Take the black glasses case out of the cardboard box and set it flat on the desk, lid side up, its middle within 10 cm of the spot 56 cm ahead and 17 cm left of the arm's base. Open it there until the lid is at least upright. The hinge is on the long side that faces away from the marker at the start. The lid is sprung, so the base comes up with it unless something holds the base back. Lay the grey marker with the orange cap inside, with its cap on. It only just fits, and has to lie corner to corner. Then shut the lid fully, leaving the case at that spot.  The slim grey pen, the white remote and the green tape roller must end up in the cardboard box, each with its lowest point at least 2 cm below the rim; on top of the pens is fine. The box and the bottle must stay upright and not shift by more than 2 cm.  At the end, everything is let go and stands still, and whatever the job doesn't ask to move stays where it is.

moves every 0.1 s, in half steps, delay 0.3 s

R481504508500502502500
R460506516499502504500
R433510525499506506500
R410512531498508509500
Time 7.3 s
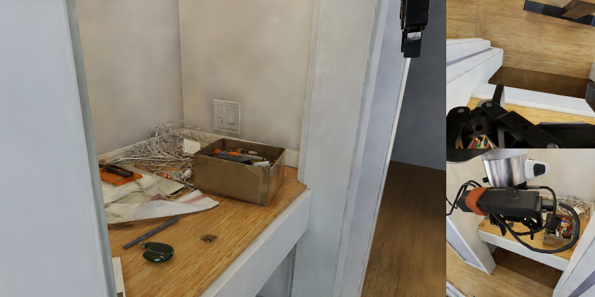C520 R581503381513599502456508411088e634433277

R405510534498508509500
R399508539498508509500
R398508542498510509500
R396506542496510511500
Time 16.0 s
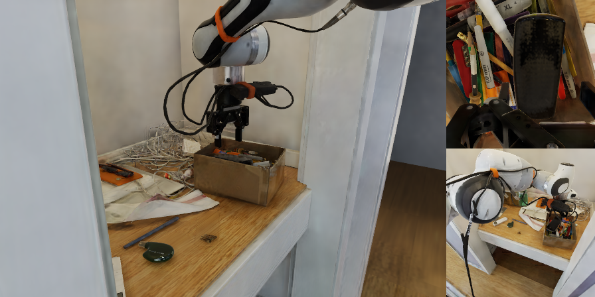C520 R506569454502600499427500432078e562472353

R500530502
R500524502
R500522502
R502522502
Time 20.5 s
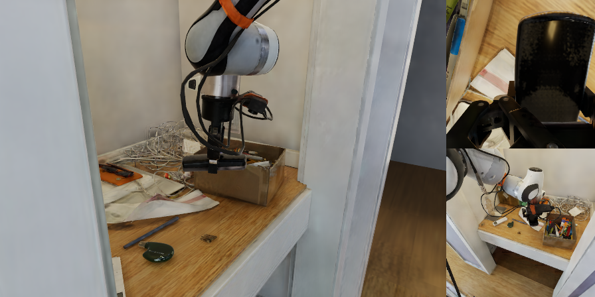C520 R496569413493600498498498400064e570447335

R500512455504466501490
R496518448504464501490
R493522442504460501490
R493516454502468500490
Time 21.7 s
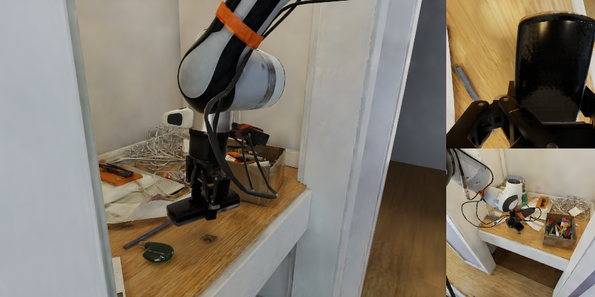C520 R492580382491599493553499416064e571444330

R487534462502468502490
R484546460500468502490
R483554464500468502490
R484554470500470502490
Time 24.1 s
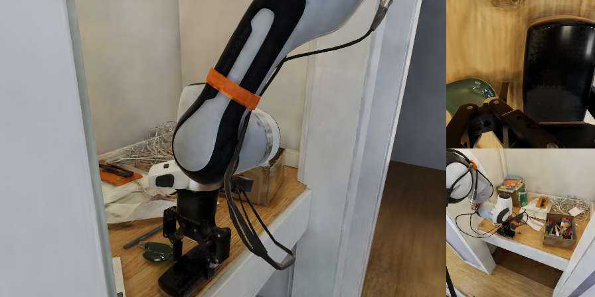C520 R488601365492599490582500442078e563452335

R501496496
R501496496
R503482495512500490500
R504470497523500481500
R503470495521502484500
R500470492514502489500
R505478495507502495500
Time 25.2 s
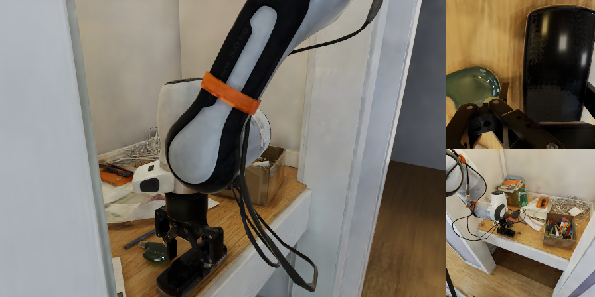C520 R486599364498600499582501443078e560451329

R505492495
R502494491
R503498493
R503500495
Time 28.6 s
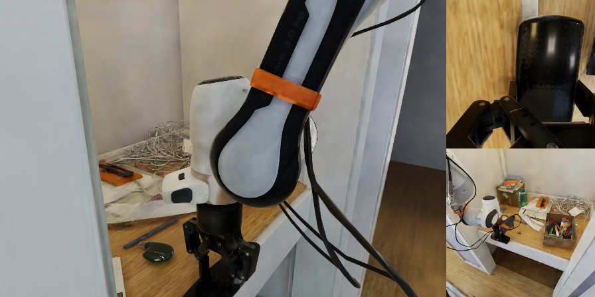C520 R501597352500600499581500442062e566443323

R500504492
R497508494
R493512497
R493516497
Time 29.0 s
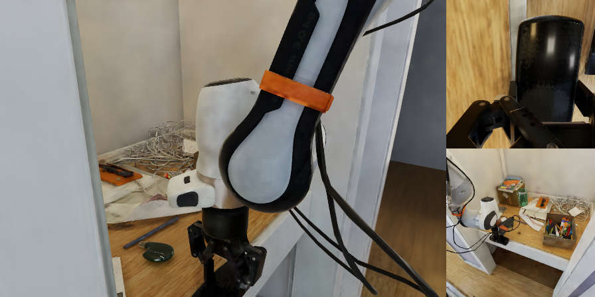C520 R503598351499600499581500442062e567442322

R492518500
R492516500
R492512500
R492508501
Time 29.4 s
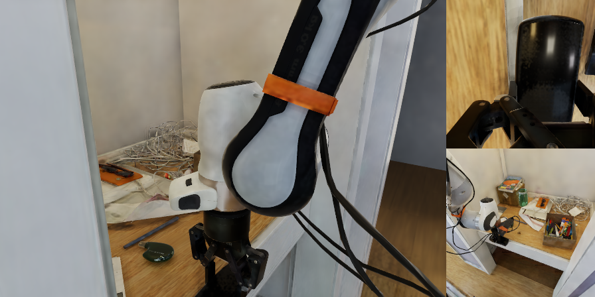C520 R504598350499600499581500442062e567442322

R490506502
R491506504
R491506504
R493504505
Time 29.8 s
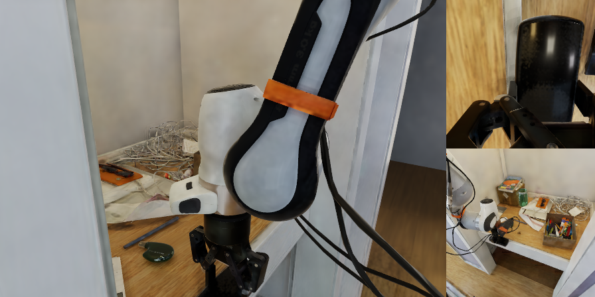C520 R504599350499600499581500442062e566443322

R497504505
R499502504
hold
hold
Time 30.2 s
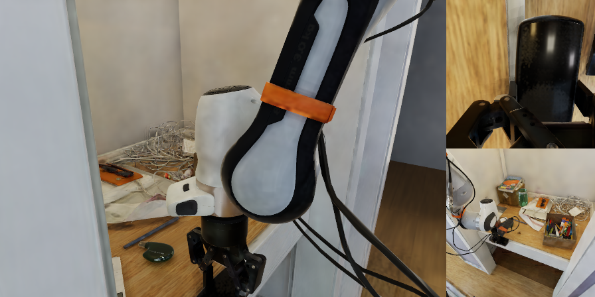C520 R503600350499600500581501442062e565443322

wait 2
R495502505
R488500510
R482500514
R479500516
R480502514
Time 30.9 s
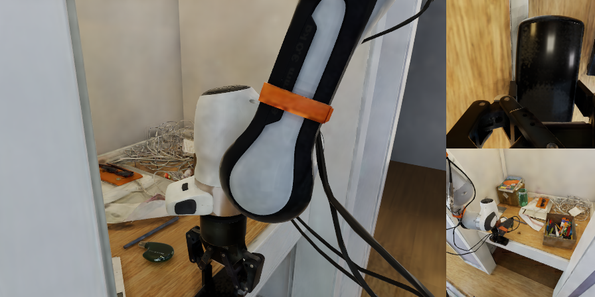C520 R502600350499600500581501442062e565443322

R480502514
R479488516
R477476517
R477462517
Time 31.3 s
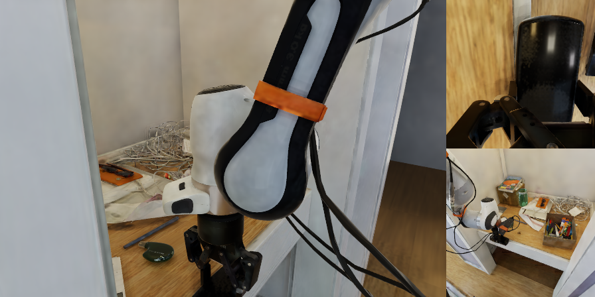C520 R502600351500600500581499442062e564444322

R475448519
R471432520
R468416522503500507490
R464396523507500515490
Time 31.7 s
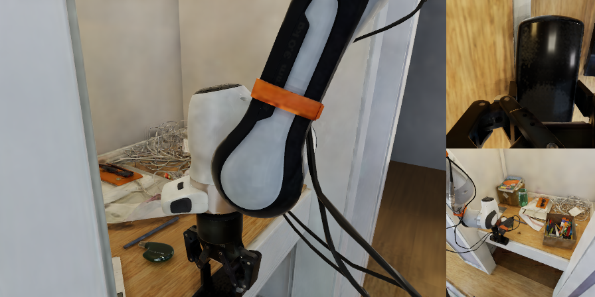C520 R502599351502600499581498442062e565443322

R464384523510500521490
R460380526516500530490
R464384525521502535490
R470414522525502538490
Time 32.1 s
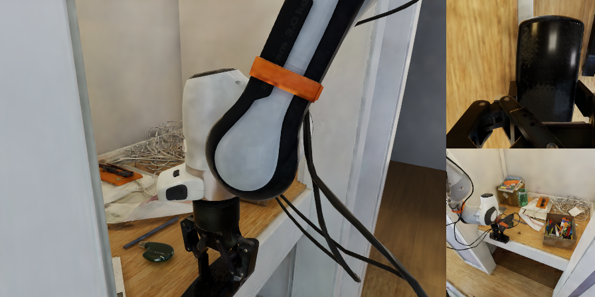C520 R500593352502600500582499442062e568441320

R475442521528504540490
R475466519528504542490
R472480513525504538490
R474486505518504531490
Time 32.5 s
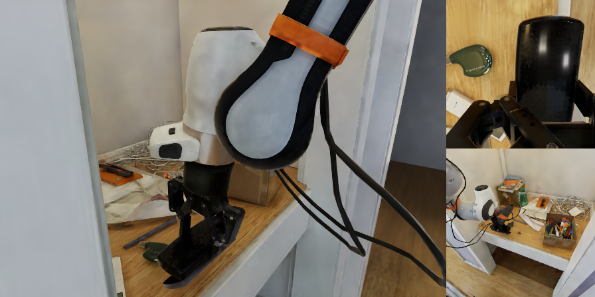C520 R491579358485598512580519443062e574436316

R474498501513504524490
R474506501510502521490
R478510504507502517490
R485512505507502513490
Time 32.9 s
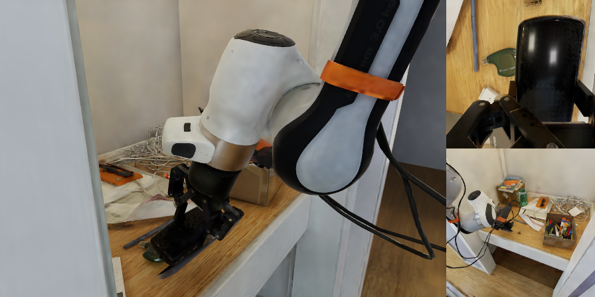C520 R487576363468591526574541446062e571437312

R491514506504502509490
R493512505501504508490
R493512505499504506490
R491510508499504504490
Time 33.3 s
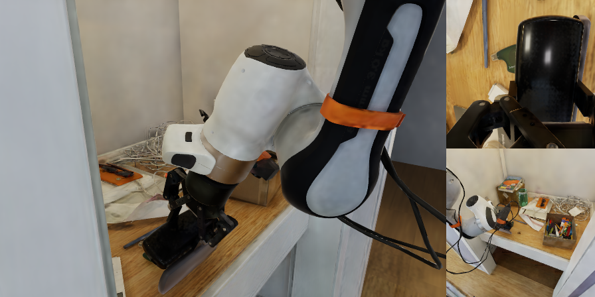C520 R484578363462588530571548448062e563440306

R491504508499504504490
R493500505499504506490
R493496503499504506490
R496496503499504506490
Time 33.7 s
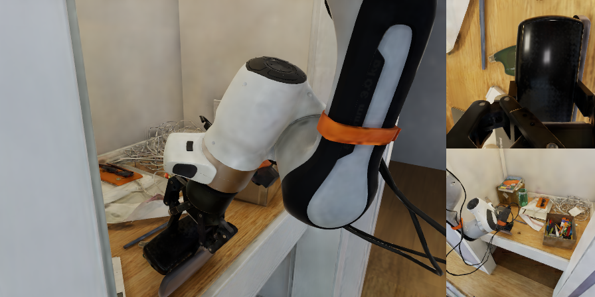C520 R484581363462587530571549449062e559442305

R496496503499504504490
R496496503
R498496500
R498496498
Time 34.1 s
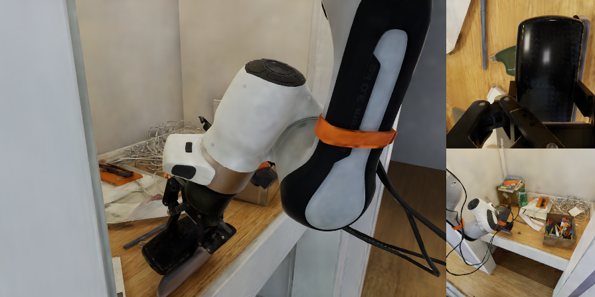C520 R483581363461587530570549448062e558443305

R499498496
R501500494
R501500496
R504500497
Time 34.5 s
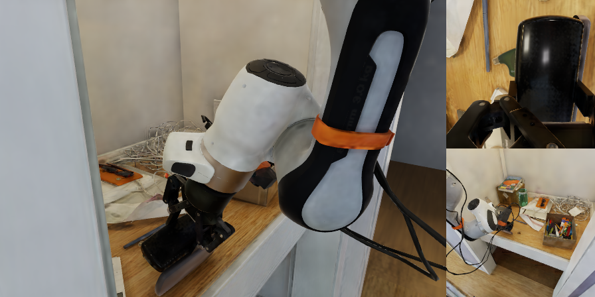C520 R483581364460586531568550447062e558443305

R504500499
R504498499
R504498499
hold
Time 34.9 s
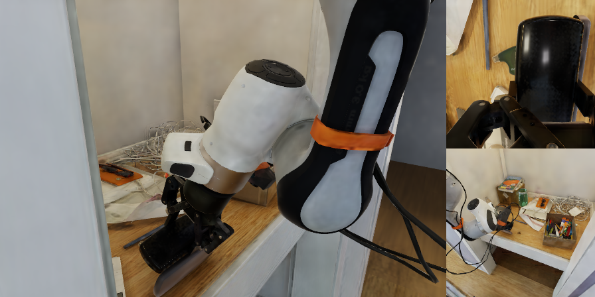C520 R483581364460586531569550447062e558443305

hold
hold
hold
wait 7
R506504497
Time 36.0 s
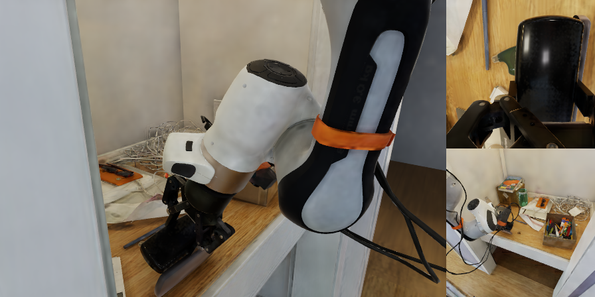C520 R483581364460586531569550447062e558443305

R511508492
R516512489
R519514484
R519518482
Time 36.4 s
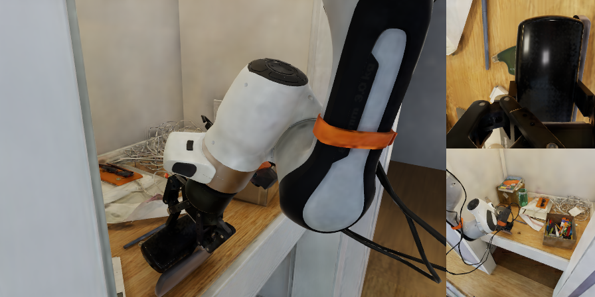C520 R483581363460587530569550447062e559443305

R523526481
R518524486
R511520492
R504516499
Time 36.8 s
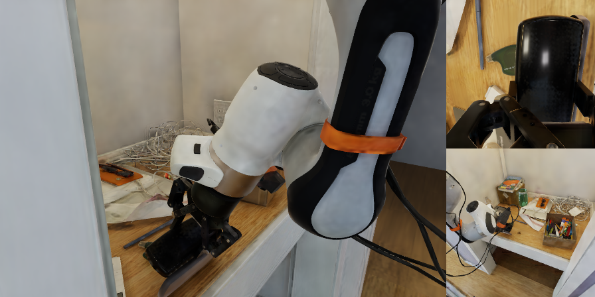C520 R486582362459586530568550447062e559443305

R499512504
R497512507504500499514
R498512509504500499508
R497512507504500499508
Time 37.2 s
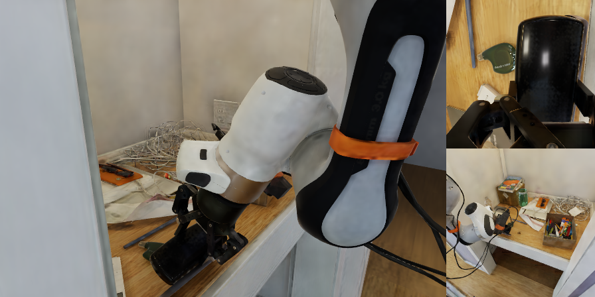C520 R488583359460587529568549446062e558443304

R497510507
R495506505
R493500503
R493496503
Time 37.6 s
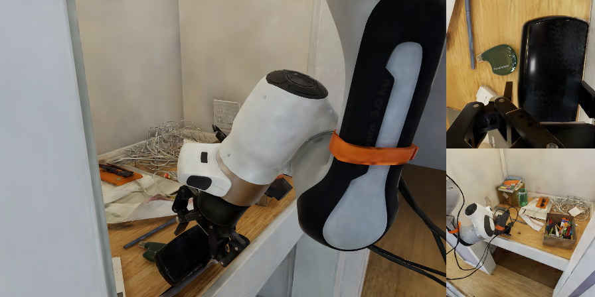C520 R488584360460587530569550447070e557444303

R494496503
hold
hold
hold
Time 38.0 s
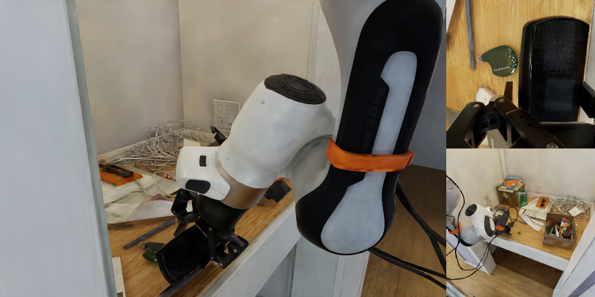C520 R488585360460586531569550448070e556445302

R502502498
R502504498
R502510498
R502516498
